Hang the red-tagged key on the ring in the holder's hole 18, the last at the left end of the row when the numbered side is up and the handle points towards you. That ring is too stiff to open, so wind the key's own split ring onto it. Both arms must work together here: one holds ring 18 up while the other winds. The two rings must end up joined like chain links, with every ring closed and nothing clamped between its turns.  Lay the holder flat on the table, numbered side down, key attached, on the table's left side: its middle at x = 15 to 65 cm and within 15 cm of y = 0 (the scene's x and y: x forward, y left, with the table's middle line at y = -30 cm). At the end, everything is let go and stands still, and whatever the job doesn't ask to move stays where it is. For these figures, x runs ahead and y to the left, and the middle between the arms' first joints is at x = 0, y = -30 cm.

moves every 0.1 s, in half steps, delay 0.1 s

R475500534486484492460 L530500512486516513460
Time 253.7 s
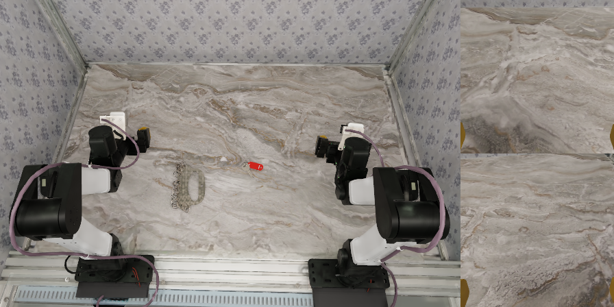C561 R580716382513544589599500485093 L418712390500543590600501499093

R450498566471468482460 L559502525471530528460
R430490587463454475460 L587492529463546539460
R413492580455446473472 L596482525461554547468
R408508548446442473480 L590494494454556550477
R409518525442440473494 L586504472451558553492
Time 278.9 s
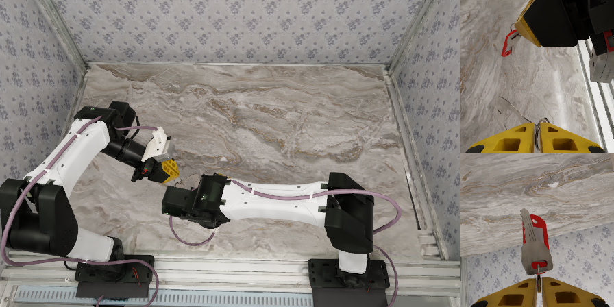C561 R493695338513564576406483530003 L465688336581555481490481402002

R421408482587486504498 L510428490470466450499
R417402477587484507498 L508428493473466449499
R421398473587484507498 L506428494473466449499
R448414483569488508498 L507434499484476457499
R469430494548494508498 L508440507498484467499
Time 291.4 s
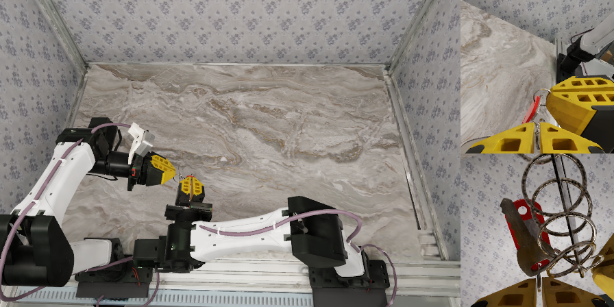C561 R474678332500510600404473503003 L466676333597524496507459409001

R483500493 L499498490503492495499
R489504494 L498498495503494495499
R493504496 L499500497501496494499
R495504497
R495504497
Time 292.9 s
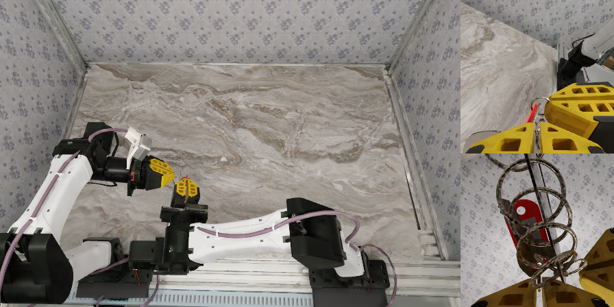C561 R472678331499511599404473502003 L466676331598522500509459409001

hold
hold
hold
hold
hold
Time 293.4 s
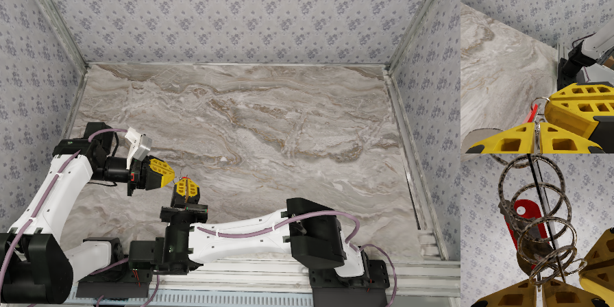C561 R472678331499511599404473502003 L466676331598522500509460409001

hold
hold
hold
hold
hold
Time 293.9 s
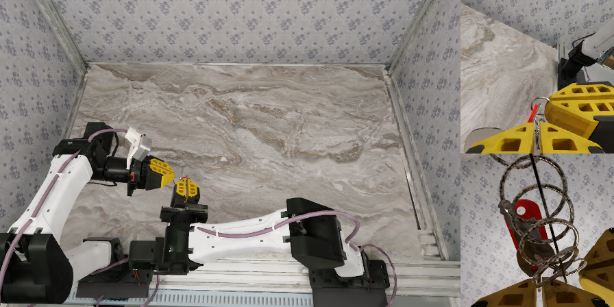C561 R472678331499511599404473502003 L466676331598522500509460409001

hold
hold
hold
hold
hold
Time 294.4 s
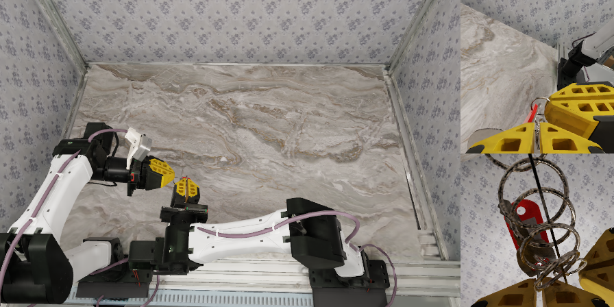C561 R472678331499511599404473502003 L466676331598522500509460409001

hold
hold
hold
hold
hold
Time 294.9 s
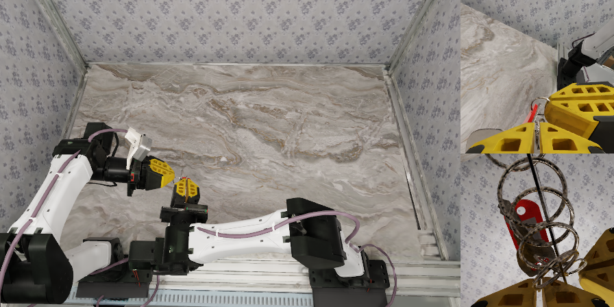C561 R472678330499511599404473502003 L466676331598522500509460409001

hold
hold
hold
hold
hold
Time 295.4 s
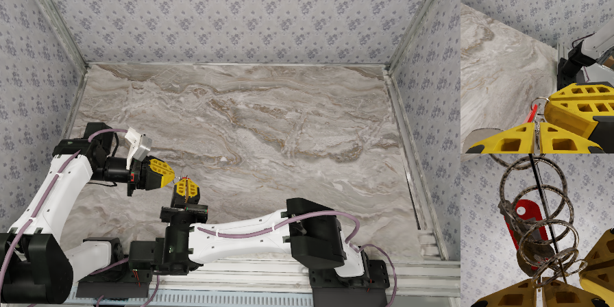C561 R472678330499511599404473502003 L466676331598522500509460409001

hold
hold
hold
hold
hold
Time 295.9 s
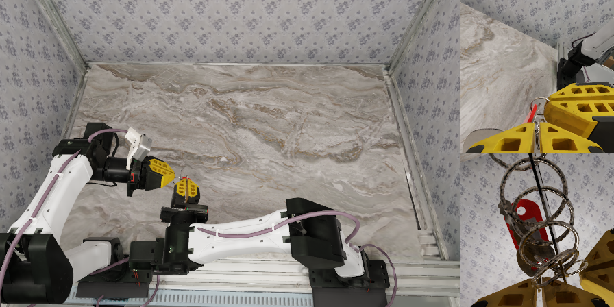C561 R472678330499511599404473502003 L466676331598522500509460409001

hold
hold
hold
hold
hold
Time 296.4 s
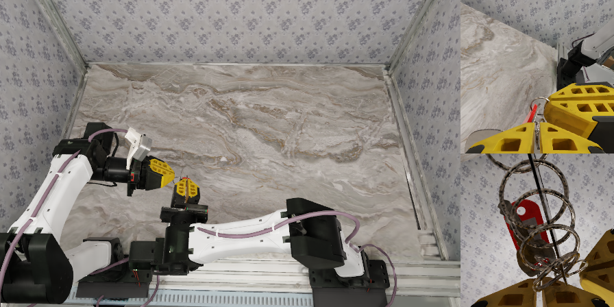C561 R472678330499511599404473502003 L466676331598522500509459409001

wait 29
R496496498
R494494499
R489492499
R485492499
R485492499
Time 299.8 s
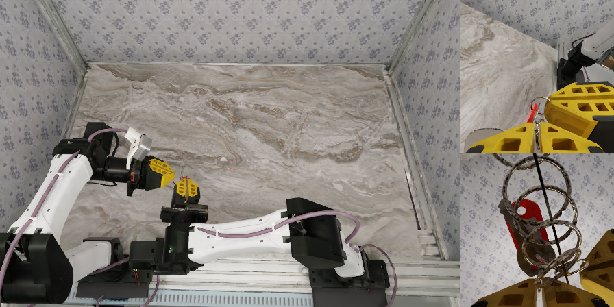C561 R472677330499511599404473502003 L466676331598522500509460409001

R488500498
R491506500
R491508500
R489508499
R489508499
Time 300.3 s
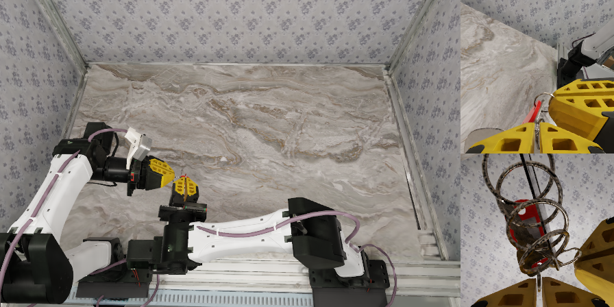C561 R471676330499511599404472502003 L466676331598522500509460409001

R492508498
R496506498
hold
hold
hold
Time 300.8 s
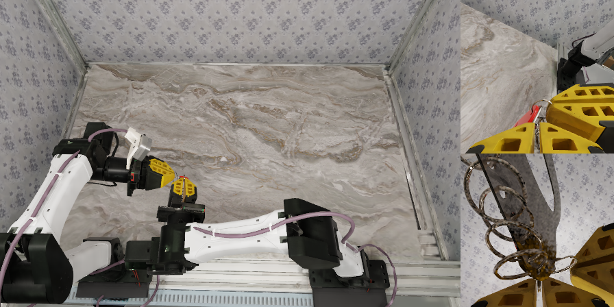C561 R470677330499511599404473502003 L466676331598522500509460409001

hold
hold
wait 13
R496500500
R494500499
R491500500
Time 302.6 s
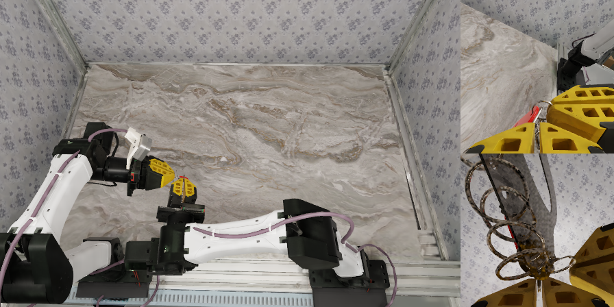C561 R470677330499511599404473502003 L466676331598522500509460409001

R491500500
R493500501
R494500499
R496500500
R496500500
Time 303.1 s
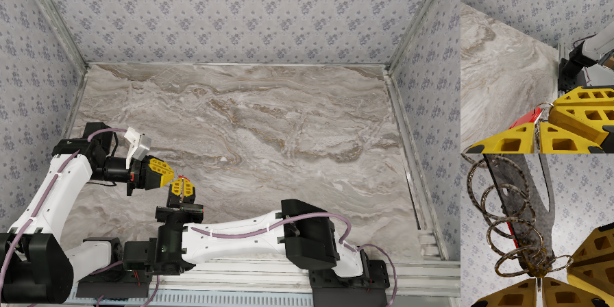C561 R469677330499511599403475502003 L465676332598522501510460409001

R496500500
R496500500
R496500500
R496500500
R496500500
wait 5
R499500502
R501500503
R500502504
R500504504
R500502504
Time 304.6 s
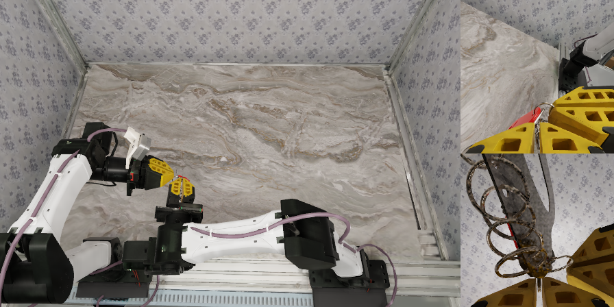C561 R469677331499511599403476502003 L465676332597523501510460409001

R498500504 L504496497
L504494497
R501498503499500506498 L504494497
R501498503501500507498 L505494496
R501498503501500507498 L505494496
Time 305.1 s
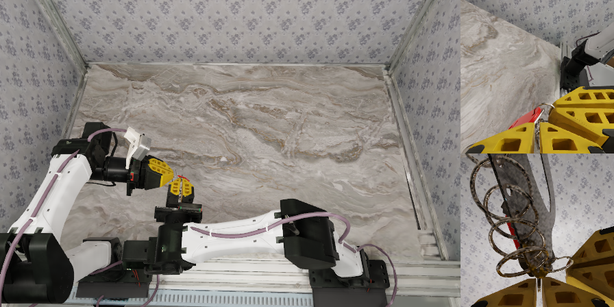C561 R469678331499511599403478502003 L465676332597524501511460409001

R501498503500500509498 L505494496
R502496501500500509498 L505492496
R502494501500500509498 L505492496
R502494501500500509498 L505492496
R502494501500500509498 L505492496
R502494501500500509498 L505492496
R502494501500500509498 L505492496
R502494501500500509498 L505492496
R506496501500500509498 L505492496
R508496502500500509498 L505492496
R511496501500500509498 L505492496
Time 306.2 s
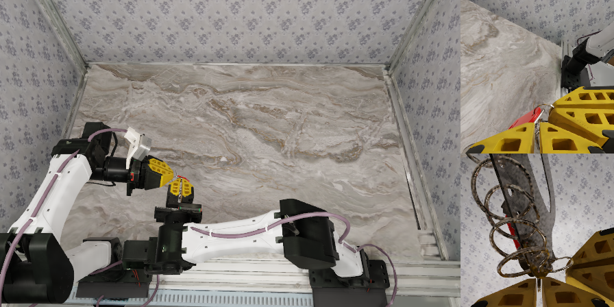C561 R469678331499510599403478501003 L465677332597525501512460409001

R513494500498500508498 L505490496501502494500
R513494500497500505498 L506488494499502493500
R513492500497500505498 L506488494499502493500
R513492500497500505498 L506488494499502493500
R513492500497500505498 L505488496499502493500
R513492500497498505498 L505490496499502493500
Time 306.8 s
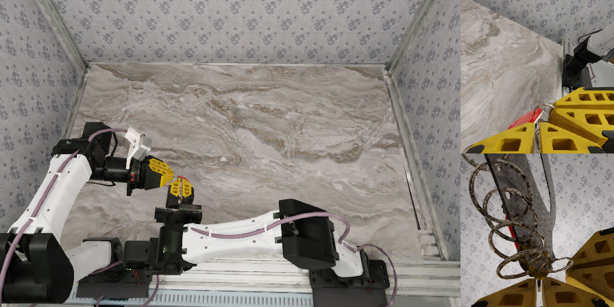C561 R469679331499509600403476501003 L465677332597525502512460409001

R513492500 L505490496499502493500
R511492501 L505492496
R505496503 L501496498
R504502505497500494498
R503504504 L498504499
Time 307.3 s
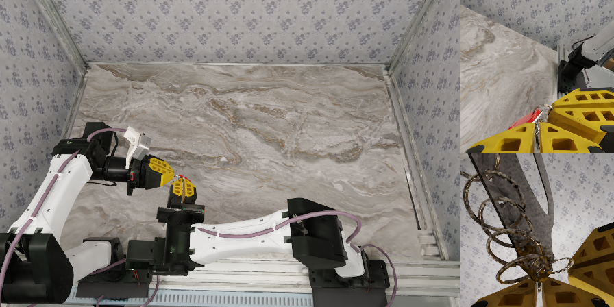C561 R470677330498510600404472500003 L466675332598521501509460409001

R504504502 L498504499
R502504501 L498504499
R502504501 L498504499
R502504501 L498504499
L498504499
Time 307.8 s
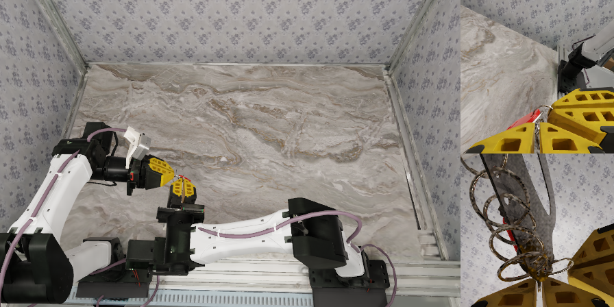C561 R470677330497511599404473500003 L466675332598521501509460409001

L498504499
L498504499
L498504499
hold
hold
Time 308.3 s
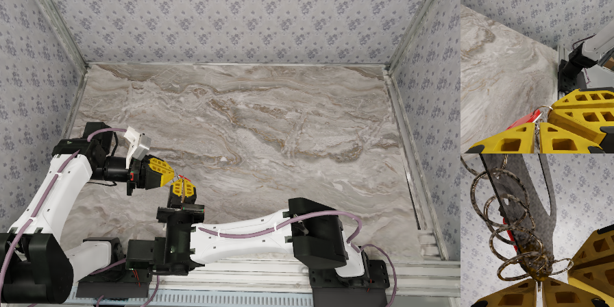C561 R470678330497511599404473500003 L466675332598521501509460409001

hold
hold
hold
hold
hold
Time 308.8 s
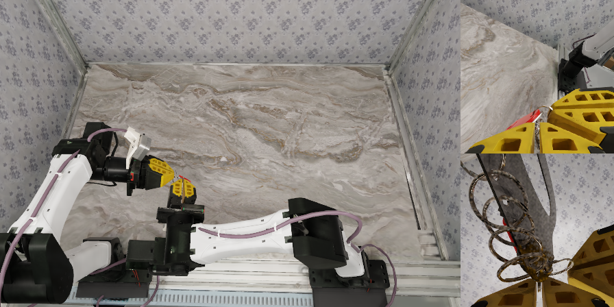C561 R470678330497512599404473500003 L466676332598522500509460409001

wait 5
L500502500493498501500
R502498501 L500502500486496501500
R501496503 L500502500477492501500
R501496503 L499502502472492501500
R501496503 L499502502472490501500
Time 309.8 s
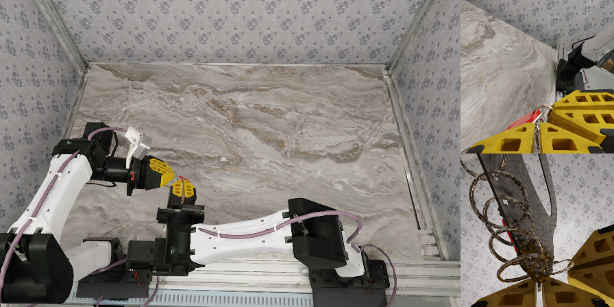C561 R469678330497512599404473500003 L465676332597522501511455412001

R502494505 L501502503471490498500
R502494505 L502500501479492497500
R502494505 L502500501489496496500
R502494505 L502500501495498497500
R500494504
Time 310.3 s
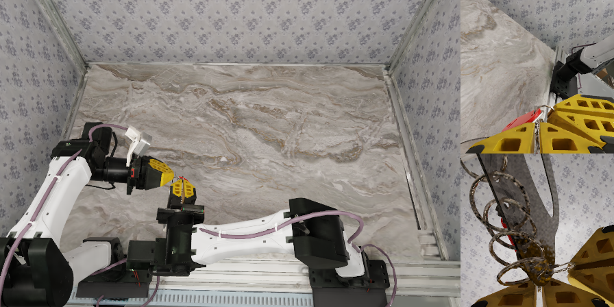C561 R469678330496511599403474500003 L465676332597524502515444419001

R500494504
R501496503
R501496503
R501496503
R499496502 L502496501
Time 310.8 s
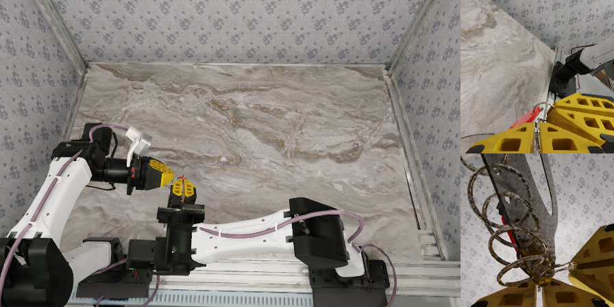C561 R470678330497511599403474500003 L465677332597524502516442420001

R498496499 L501496503
R498496499 L502496501
R499496497 L502496501
R499496497 L502496501
R499496497 L502496501
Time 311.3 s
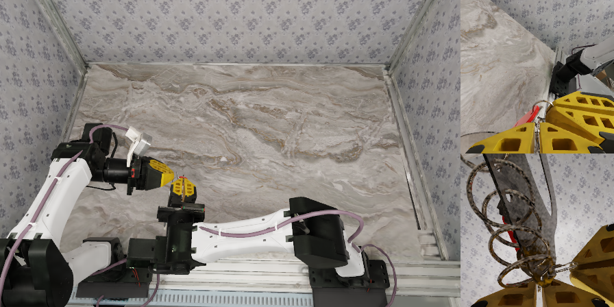C561 R470678331497511599403474500003 L465677332597523502516442420001

R499496497
R499498497
hold
hold
hold
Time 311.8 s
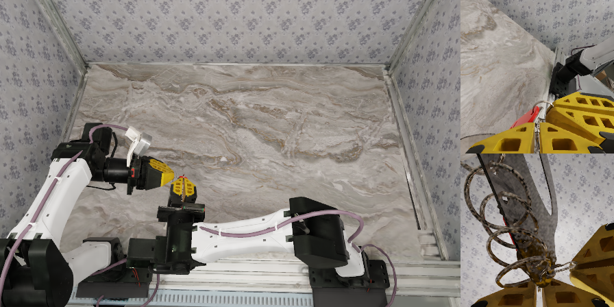C561 R470677331497511599404473500003 L465676332597523502515443419001

hold
hold
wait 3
R496498498
R494498499
R492498498
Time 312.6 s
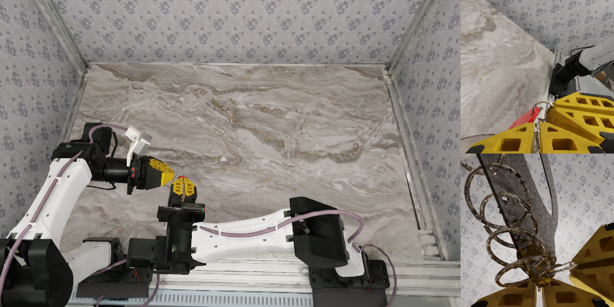C561 R470677331497511599403474500003 L466676332598522502515443419001

R491498500
R491502500
R491508500 L498504499
R493510501 L497504501
R493510501 L497504501
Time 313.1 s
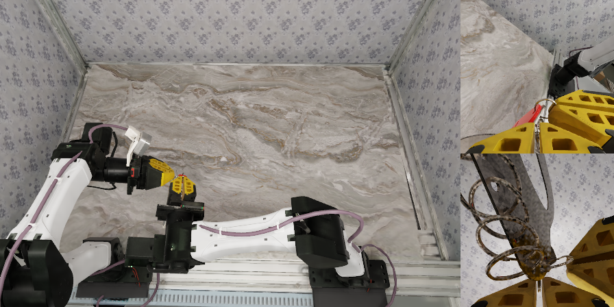C561 R470675331498511599404474501003 L466675332598521502514443419001

R493510501 L497504501
R492510498 L497504501
R494510499 L497504501
R496512500 L499504502
R496514500 L498504504
R497514501 L498504504
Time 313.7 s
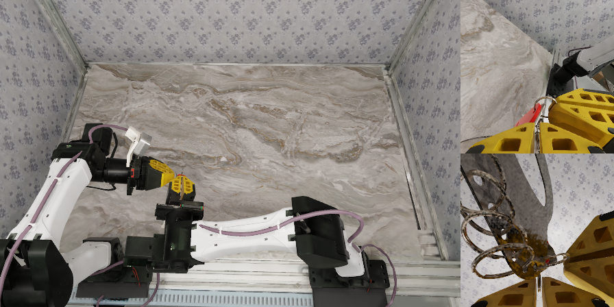C561 R469675331497511599404472501003 L466676331598521502514442420001

R498514499 L498502504
R498510499
R500508500 L500498504
R500506500 L501496503
R500504500 L501494503
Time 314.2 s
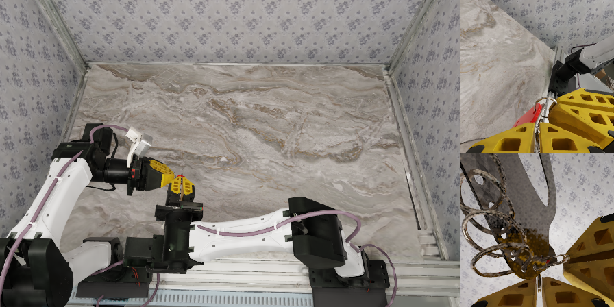C561 R469676331498511599404473501003 L465677331597524502515442420001

L501494503
L501494503
L501494503
L501494503
L501494503
L501494503
L501494503
L501494503
L501494503
L501494503
L502496501
L502494501
L500496500
L500496500
L500496500
L501496498
R503502499 L500496500
R507502499 L500496500
R510502499 L500496500506502497500
R513504498 L503496499514504499500
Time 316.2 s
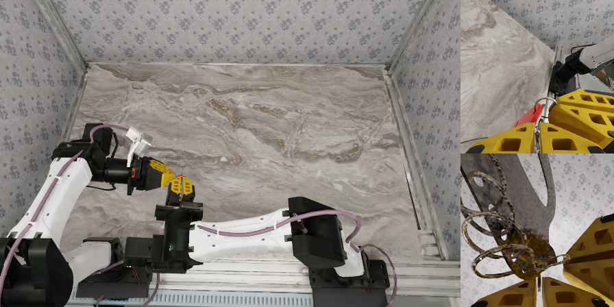C561 R469676331498510599404473501003 L465677331597524502515442420001

R513504498 L503496499523506499500
R511504497 L501494498530508498500
R508500498 L501496498532508499500
R506498497 L501498498532510499500
R506498497 L499502497522508501500
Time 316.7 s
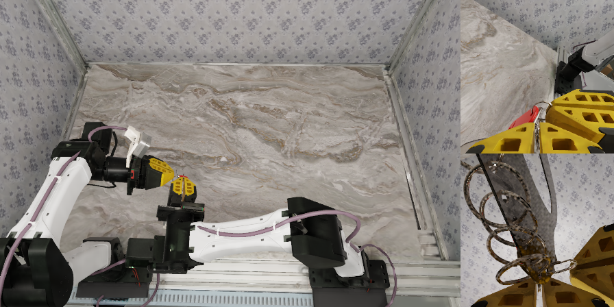C561 R470677331498510599404473501003 L465675332598522502512453412001

R506498497 L500506496511504501500
R506496497 L499510490
R505494498 L500512488
R505492498 L500514488
R505492498 L500514488
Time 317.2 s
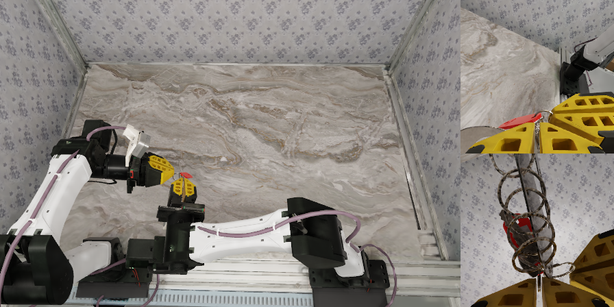C561 R470678331498511599404472501003 L466674333598520502510461408001

R505494498 L500514488
R505494498 L500512488
R504492500 L499512490
R504492502 L499512493
R504494502 L498512495495500504500
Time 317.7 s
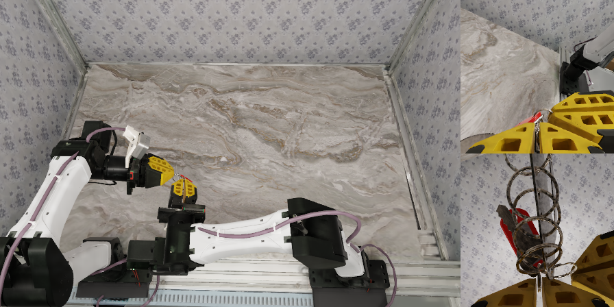C561 R470678330498511599404474501003 L466674332598520502510461408001

R503492504 L498510495
R503492504 L500510496
R501492503 L499508497
R499492502 L499508497
R499490502 L498506499
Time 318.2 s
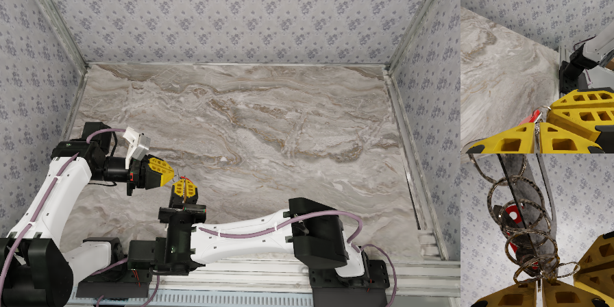C561 R471678330497512599403474501003 L466675332598521502510461408001

R499492502 L498506499
R498490499 L500506500
R498492499 L500504500
R497492501
R499492502
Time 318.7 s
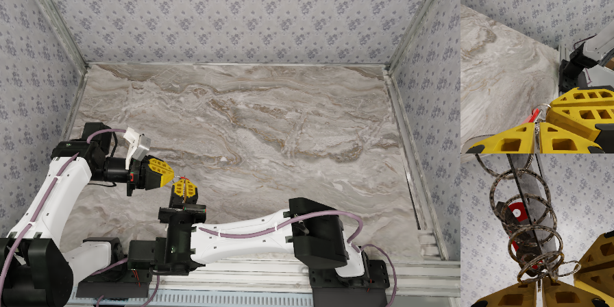C561 R471678330497512599403475501003 L466675332598522501510460409001

R499492502
R498492499
R498492499
R498492499
R499492502
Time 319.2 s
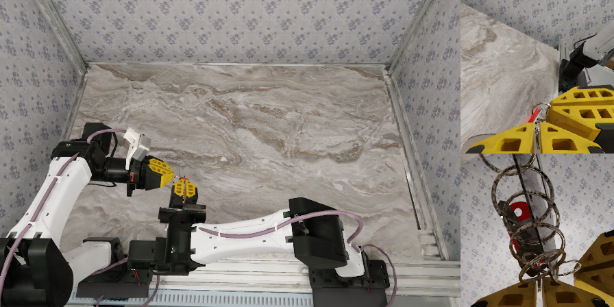C561 R471678330497512599403475500003 L466675331598522501510460409001

R499494502
R497494501
R498496499
R498496499
hold
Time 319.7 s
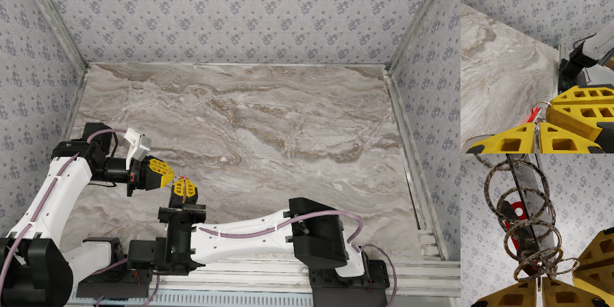C561 R470677330497511599403474500003 L466675331598522501510460409001

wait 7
R500502500
R499504502
R498504504
R498504504
R499504502
R502506501
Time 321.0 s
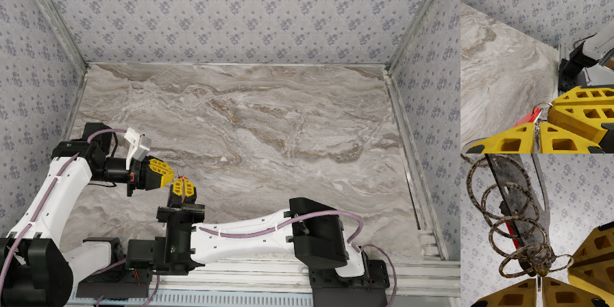C561 R470677330497511599404472500003 L466675331598522501510460409001

R502506501
R502506501
R502508501
R502506501
R502506501
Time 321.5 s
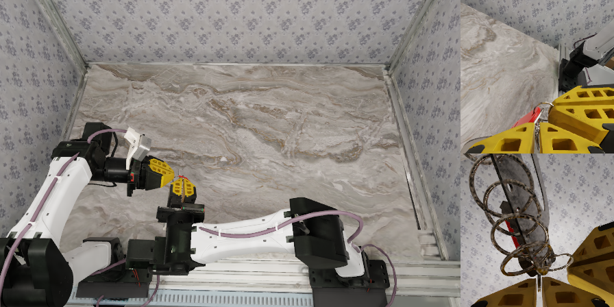C561 R470677330497511599404473500003 L466676332598522501510460409001

R502506501
R502504501
R502504501
hold
hold
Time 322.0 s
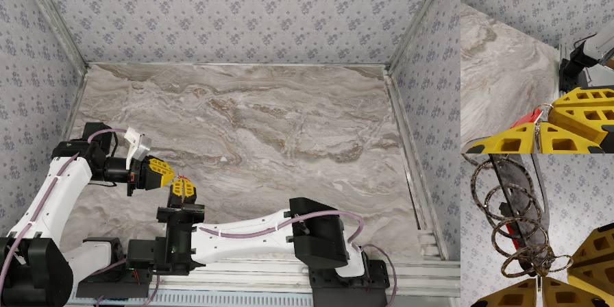C561 R470677330497511599404473500003 L466676332598522501510460409001

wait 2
R503502504
R503502504
R502502505
R500498504
R500498504
R500498504
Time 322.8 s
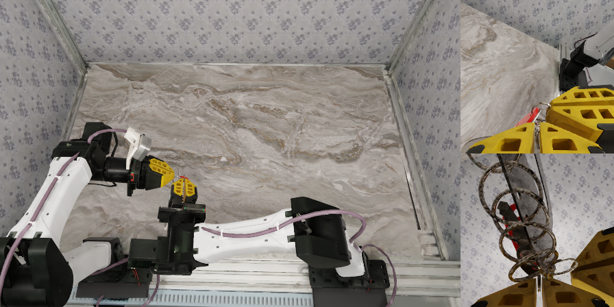C561 R470678331497511599404474500003 L466676332597522501510460409001

hold
hold
hold
hold
hold
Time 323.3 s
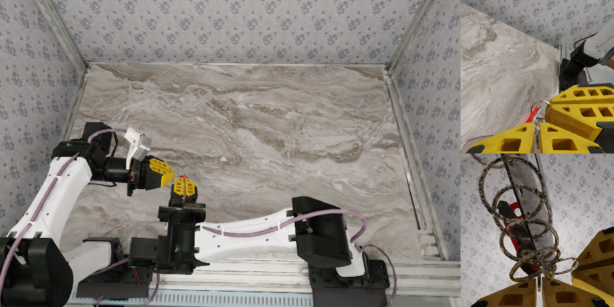C561 R470677331497511599403474500003 L466676332597522501510460409001

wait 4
R498504499
R496504498
R494504499
R492504498
R492504498
R492504498
R492504498
R492504498
R492504498
R492504498
R492506498
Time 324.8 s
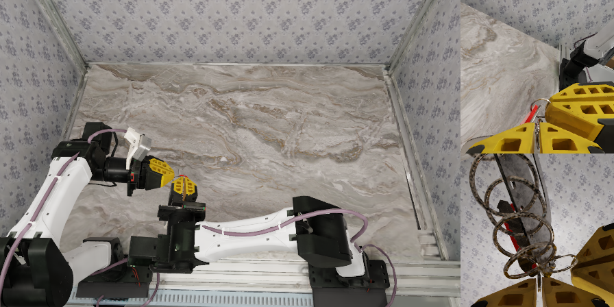C561 R470676331497511599404472500003 L466676332597522501510460409001

R495512497
R496514498
R496514498
R496508498
R496508498
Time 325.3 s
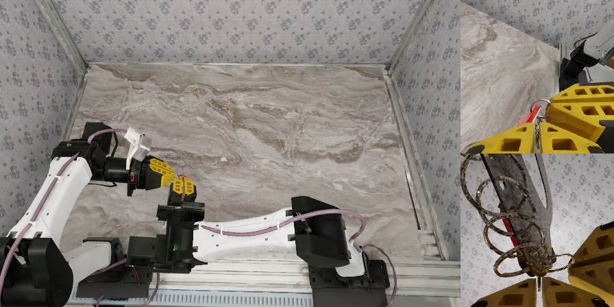C561 R470677331497511599404473500003 L466676332597522501510460409001

R496506498
R496506498
R498504499
R498504499
R498504499
R498504499
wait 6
R502502496
R505502496
R505502496 L500498500485498499500
R506500497 L499500502471494498500
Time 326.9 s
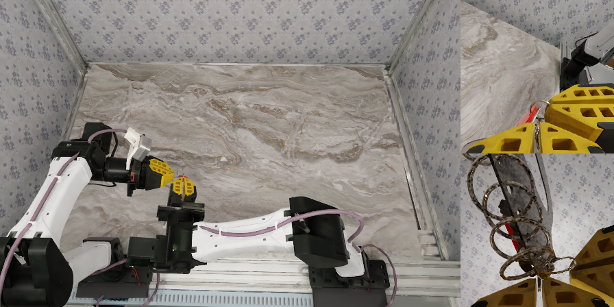C561 R470678331498511599404473501003 L465676332597523501511460409001

R506500497 L499500502458488498500
R505496496 L499500502451486498500
R504494497 L500500500448486499500
R504494497 L499500502451486498500
R505494498 L499498502466490500500
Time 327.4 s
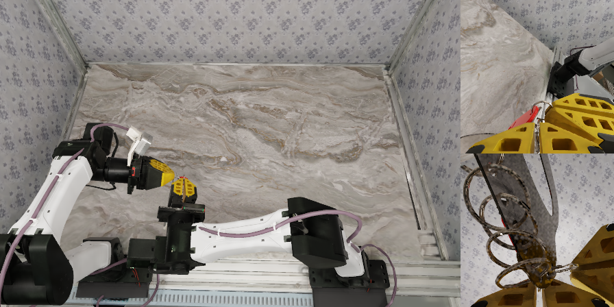C561 R470678331498511599404473501003 L465677332597523501516437424001

R503496499 L499498502482492499500
R503496499 L501498503494496499500
R503496499
R502494501
R500494500 L499496502507498499500
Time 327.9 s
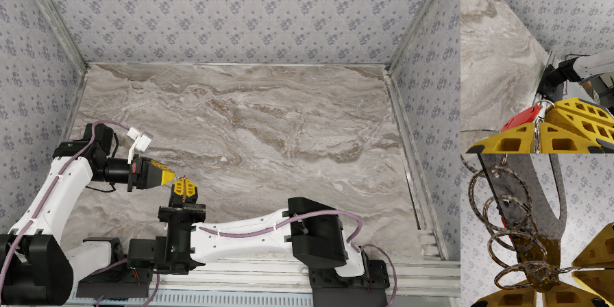C561 R470678331498511599404474501003 L465677332597523502519427435001

R500496500 L499496502507500499500
R500496500 L499498502506500501500
R500496500
R500496500
R500496500
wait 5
